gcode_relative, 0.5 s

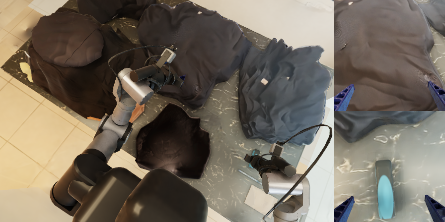R 419 -311 49, 41 6 -91, 9 -100 -2, 97. L 539 219 213, 80 -13 -58, -15 -99 1, 103. Camera 141 11 981, 26 17 -95, 53 -85 0

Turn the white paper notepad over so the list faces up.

T1 G91 G1 X-38.3 Y-40.5 Z2.0 A5.9 B13.0 C-23.2 S103.0
